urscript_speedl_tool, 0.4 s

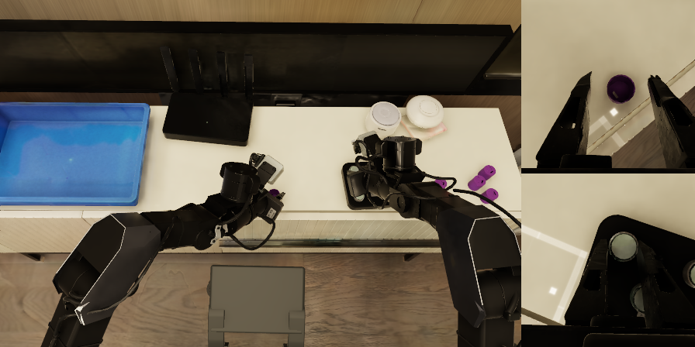R 235 819 409, -24 76 60, 93 0 37, 21. L 40 787 349, 47 64 60, 78 0 -62, 41. Camera 854, 2 90 44, 100 -2 0

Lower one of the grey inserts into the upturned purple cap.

speedl(in_tool([0.006, 0.000, -0.005, 0.00, 0.01, 0.00]), a=5) # right
rq_move(222) # right
speedl(in_tool([-0.001, -0.002, -0.001, 0.00, 0.00, -0.01]), a=5) # left
rq_move(149) # left
